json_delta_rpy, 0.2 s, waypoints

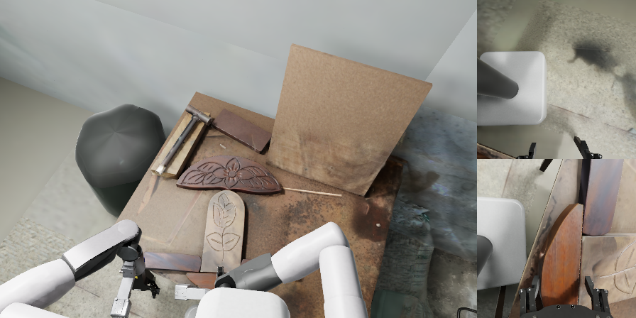R 234 78 37, 32 10 -94, 95 1 32, 70. L 176 316 112, -37 1 -93, 1 100 0, 70. Camera 27 33 1292, 48 0 -88, 5 -100 2

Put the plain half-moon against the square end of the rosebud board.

{"right": {"position": {"x": 1.4, "y": -0.1, "z": 0.8}, "rotation": {"roll": 0.0, "pitch": -0.1, "yaw": -0.1}, "grip": 1.00}, "left": {"position": {"x": 0.1, "y": 0.2, "z": -0.1}}}
